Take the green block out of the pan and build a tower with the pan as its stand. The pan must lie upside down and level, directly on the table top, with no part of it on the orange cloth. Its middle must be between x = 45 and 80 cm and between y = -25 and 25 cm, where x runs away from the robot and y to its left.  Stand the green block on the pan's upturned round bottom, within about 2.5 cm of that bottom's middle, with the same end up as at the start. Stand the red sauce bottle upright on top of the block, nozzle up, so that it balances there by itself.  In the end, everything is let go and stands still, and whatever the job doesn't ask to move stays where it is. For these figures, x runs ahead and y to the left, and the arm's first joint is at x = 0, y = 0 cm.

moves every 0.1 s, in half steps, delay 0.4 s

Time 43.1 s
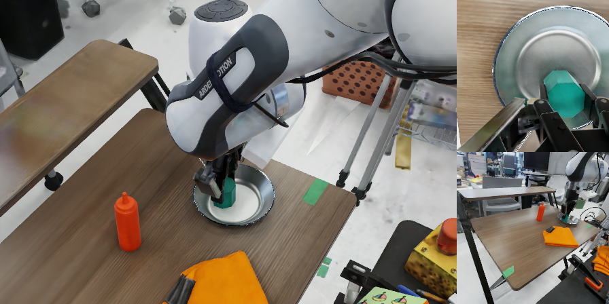C545 R494697423499600500455500411037e549556352

R500482500
R502466501
R520438492500498500490
R539414484498494499490
R589424462496492499490
R632442439494488498490
R661464424494484498490
R667476419498482499490
R640498425497484501490
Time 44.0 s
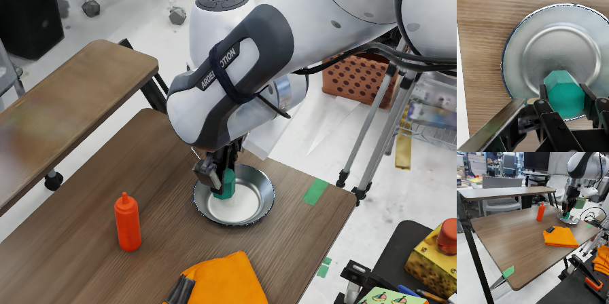C545 R494692424498600502455501411037e551552351

R609514433499484502490
R567526451499488502490
R537534466499490502490
R514530477499492502490
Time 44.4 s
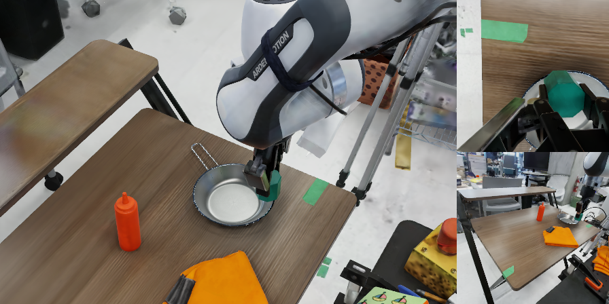C545 R514689418500600500459500409037e559543348

R504530487499494504490
R503526492499494504490
R503524497499494504490
R503514499
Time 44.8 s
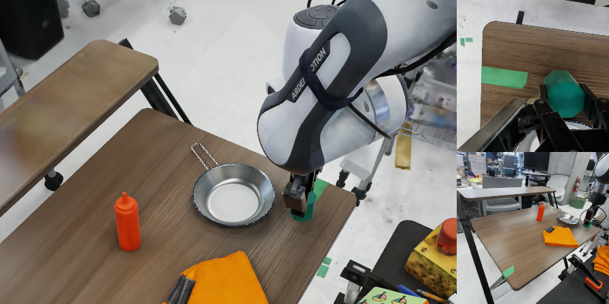C545 R525693412500600500462500407037e562540348

R503506499
hold
hold
hold
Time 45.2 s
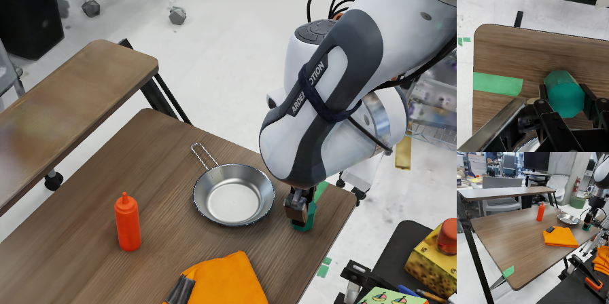C545 R526697411500600500463500407037e561542350

R500500500499496502516
R500500500499498502516
R501500498499500502516
R499500497499500502510
hold
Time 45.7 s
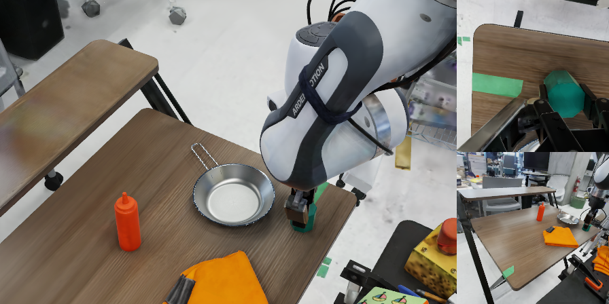C545 R526698411500600500464500407037e561542350

hold
hold
hold
hold
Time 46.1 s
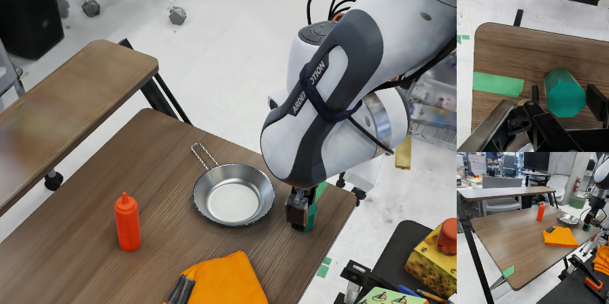C545 R526698411499600500465500406053e562543350

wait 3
R500484500
R500468500
R496438507493504502500
R492410512486508504500
R473402542478512507500
R452404574473514512500
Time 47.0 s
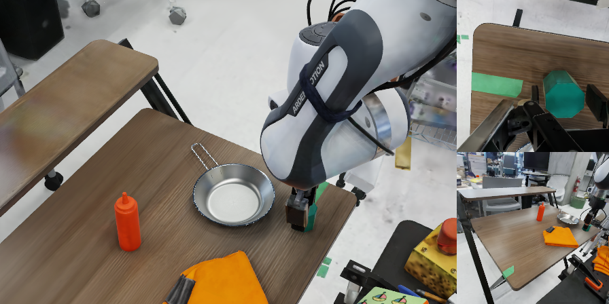C545 R526698411499600500465500406053e562542350

R432432606470516513500
R422464624468516514500
R423496622471512509500
R423522615477510507500
